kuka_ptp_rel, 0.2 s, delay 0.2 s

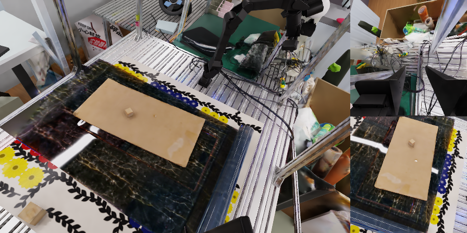R joints 120 90 103 -70 -1 29, -193 323 300, -29 46 -84, 96 9 -28, 43. Camera 891 190 797, -57 -21 -79, -50 86 13

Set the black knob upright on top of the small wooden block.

PTP_REL {A1 2.56, A2 11.78, A3 5.57, A4 2.17, A5 -1.24, A6 -2.01}
GRIP(43.7)
